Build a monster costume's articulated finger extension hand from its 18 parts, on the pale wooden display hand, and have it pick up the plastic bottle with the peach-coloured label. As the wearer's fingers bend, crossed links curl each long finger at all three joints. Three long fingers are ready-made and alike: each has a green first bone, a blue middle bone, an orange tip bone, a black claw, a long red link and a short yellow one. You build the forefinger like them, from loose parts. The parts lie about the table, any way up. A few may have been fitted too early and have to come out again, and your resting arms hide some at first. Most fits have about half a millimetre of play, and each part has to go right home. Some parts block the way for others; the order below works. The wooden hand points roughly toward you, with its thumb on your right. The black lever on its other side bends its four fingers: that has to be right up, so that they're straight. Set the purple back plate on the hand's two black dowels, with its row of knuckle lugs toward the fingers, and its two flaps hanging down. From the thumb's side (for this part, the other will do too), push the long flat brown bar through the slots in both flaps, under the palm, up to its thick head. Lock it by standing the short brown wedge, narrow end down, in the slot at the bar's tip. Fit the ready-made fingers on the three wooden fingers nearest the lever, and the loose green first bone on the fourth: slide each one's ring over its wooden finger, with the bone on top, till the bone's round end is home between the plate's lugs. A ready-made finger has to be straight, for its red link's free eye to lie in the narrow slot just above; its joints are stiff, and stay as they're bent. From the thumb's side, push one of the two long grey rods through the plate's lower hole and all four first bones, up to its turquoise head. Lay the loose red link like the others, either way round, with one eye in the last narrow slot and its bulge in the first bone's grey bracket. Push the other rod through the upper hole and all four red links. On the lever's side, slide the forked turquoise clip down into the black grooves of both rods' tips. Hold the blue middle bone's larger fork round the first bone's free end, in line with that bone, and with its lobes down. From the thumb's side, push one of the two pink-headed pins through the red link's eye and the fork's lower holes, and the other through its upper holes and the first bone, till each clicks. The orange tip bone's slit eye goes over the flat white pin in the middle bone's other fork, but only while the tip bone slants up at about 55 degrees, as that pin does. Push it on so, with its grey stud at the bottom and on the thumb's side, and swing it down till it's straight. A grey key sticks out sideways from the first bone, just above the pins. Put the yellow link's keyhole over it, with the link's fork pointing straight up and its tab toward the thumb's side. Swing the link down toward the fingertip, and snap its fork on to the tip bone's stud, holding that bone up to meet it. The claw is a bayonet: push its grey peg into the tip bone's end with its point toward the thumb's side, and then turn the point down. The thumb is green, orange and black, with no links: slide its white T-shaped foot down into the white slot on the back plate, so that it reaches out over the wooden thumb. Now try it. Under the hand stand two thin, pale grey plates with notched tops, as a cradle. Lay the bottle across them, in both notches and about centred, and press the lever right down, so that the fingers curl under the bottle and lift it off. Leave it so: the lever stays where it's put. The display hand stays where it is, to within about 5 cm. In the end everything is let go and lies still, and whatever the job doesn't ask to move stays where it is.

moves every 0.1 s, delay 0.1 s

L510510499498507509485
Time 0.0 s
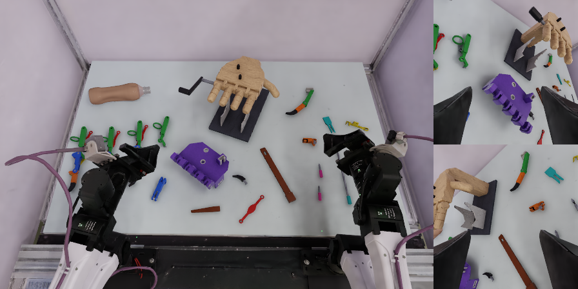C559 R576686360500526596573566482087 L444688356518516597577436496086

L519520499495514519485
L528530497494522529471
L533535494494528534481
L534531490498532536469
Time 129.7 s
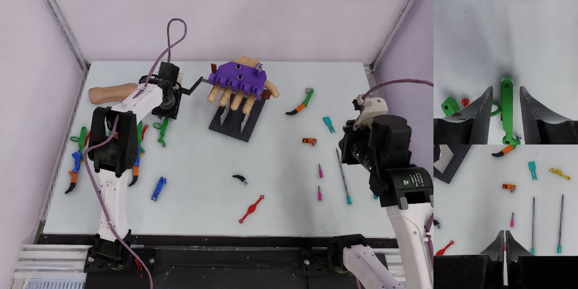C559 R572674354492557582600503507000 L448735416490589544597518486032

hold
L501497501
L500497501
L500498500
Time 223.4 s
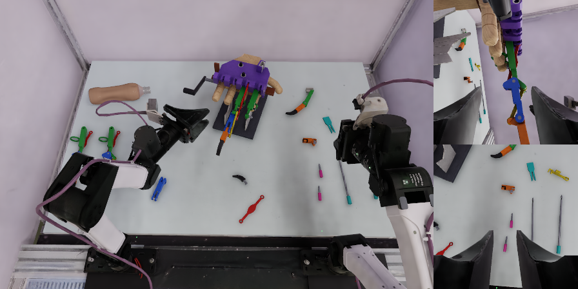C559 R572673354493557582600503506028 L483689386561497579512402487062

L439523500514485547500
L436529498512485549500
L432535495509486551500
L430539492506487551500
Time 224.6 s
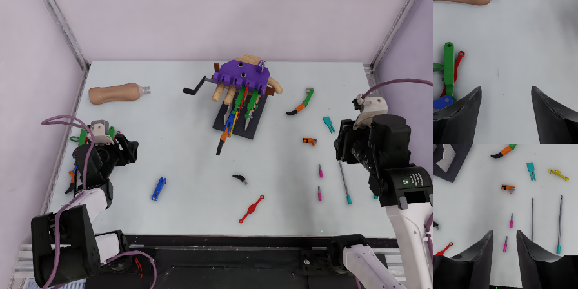C559 R572673354493557582600503506028 L419718378511532594597476497062

L461523480504507521500
L469514483506508519500
L477506486507509517500
L481501489508508515500
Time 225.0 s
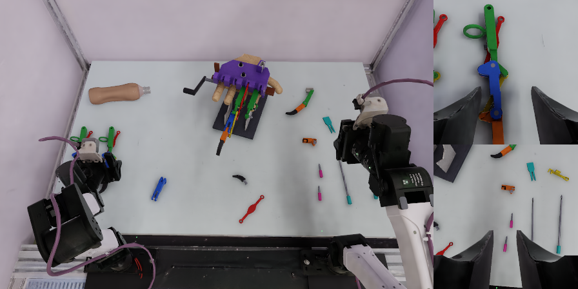C559 R572673354493557582600503506028 L404730369504538593600491499062

L490497495507508511500
L498494499506508508500
L503491503505507506500
L503491503505506504500
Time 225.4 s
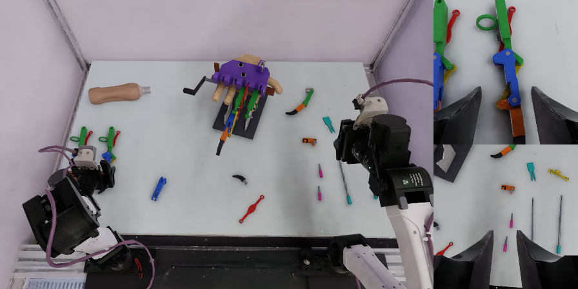C559 R572673354493557582600503506028 L400732367504536593600499496062

L502492503504504503500
L502492503504504503500
L501494502503503502500
L500496501502502501500
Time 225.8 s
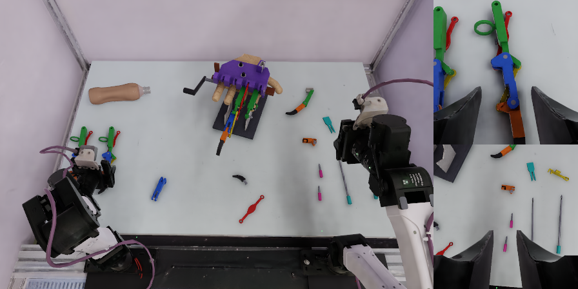C559 R572673354493557582600503506028 L401731367507534594600502493062

L500497501
L499498501
hold
hold
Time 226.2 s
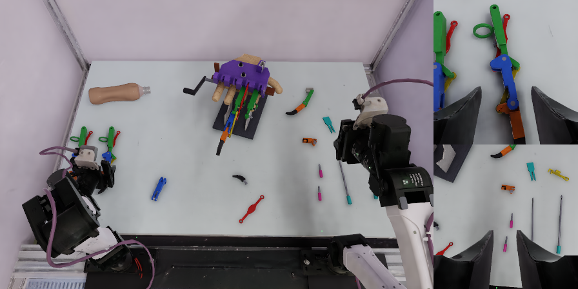C559 R572673354493557582600503506028 L401730367508532594600502491062

L500500511
L501502520501499501500
L500502521
L498502523
L493498522501496501500
L493497523502496501500
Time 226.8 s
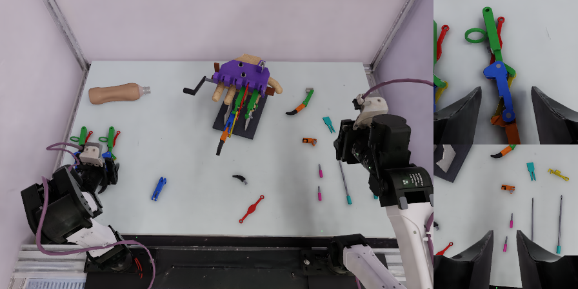C559 R572673354493557582600503506028 L403732371510533594599503489062

L495499519501497500500
L496501515500497499500
L496501514500497499500
L497501515500497499500
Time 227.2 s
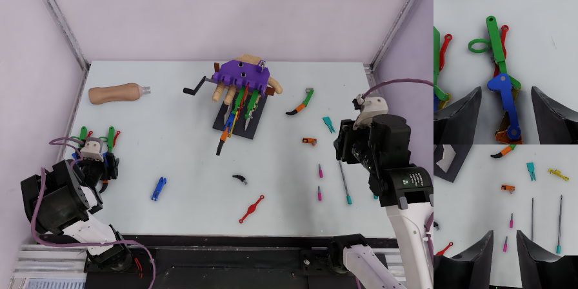C559 R572673354493557582600503506028 L402732376509532594599505489062

L497502513500497499500
L498504511500497499500
L497505510500497499500
L497504509500497499500
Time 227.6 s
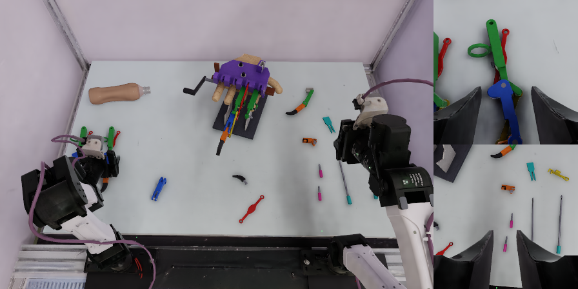C559 R572673354493557582600503506028 L402733378509532594599505489062

L497502508500497499500
L496499508501497499500
L497498507501497499500
L497500507
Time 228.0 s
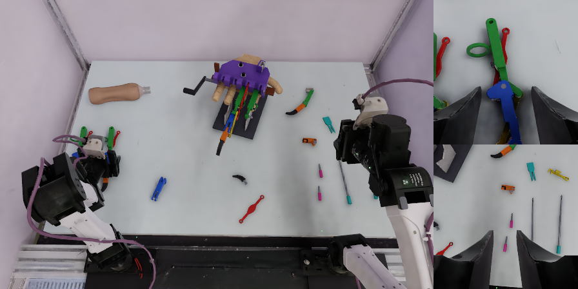C559 R572673354493557582600503506028 L402734378509532594599505489062

L498500506
L498501505
L498500502
hold
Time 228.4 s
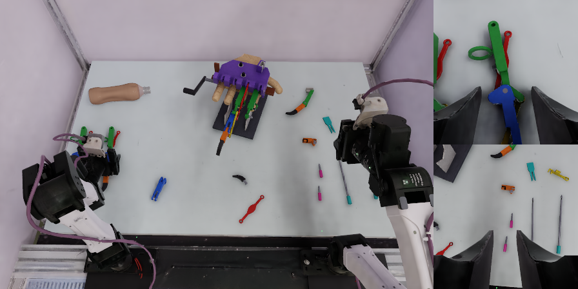C559 R572673354493557582600503506028 L402734380507532595600504491062

hold
hold
L500500500500500501460
L500500500500500501460
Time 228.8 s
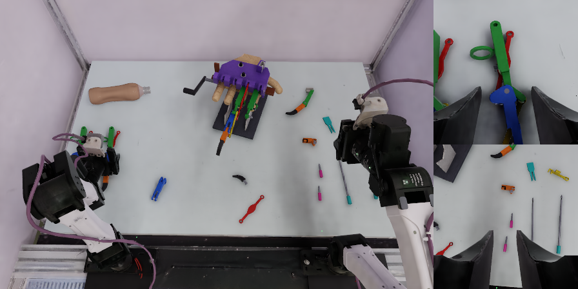C559 R572673354493557582600503506028 L402734380506532595600503492056

L500500500500501501460
L501500500500501500460
L501500500500501500460
L501500500500501500460
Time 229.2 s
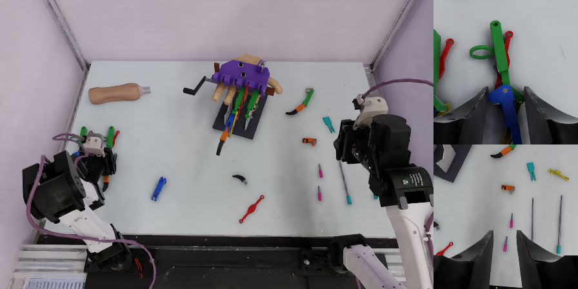C559 R572673354493557582600503506028 L401734380506532595600504492043

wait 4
L501489499
L501478499
L501469499
L501465499
